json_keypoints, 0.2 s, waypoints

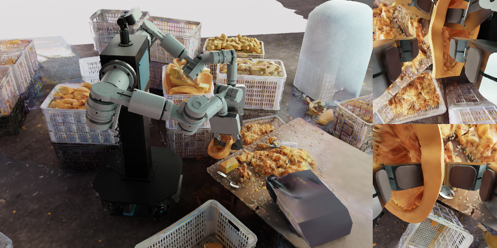R 551 -2 480, 20 17 -97, 95 -29 14, 4. L 548 64 565, 6 -16 -99, -100 0 -6, 73. Camera 456 -1499 1675, -9 82 -56, 99 10 0
{"right": {"points": [527.1, -22.1, 595.7, 539.4, 1.7, 478.1, 561.9, -5.1, 481.5]}, "left": {"points": [541.0, 83.1, 682.9, 501.4, 64.4, 562.0, 594.0, 64.4, 567.2]}}

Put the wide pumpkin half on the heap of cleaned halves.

{"right": {"points": [524.3, -18.4, 596.7, 538.0, 5.8, 479.6, 557.0, 0.2, 482.3]}, "left": {"points": [541.6, 78.7, 672.8, 508.3, 59.5, 552.3, 588.0, 59.3, 556.8]}}
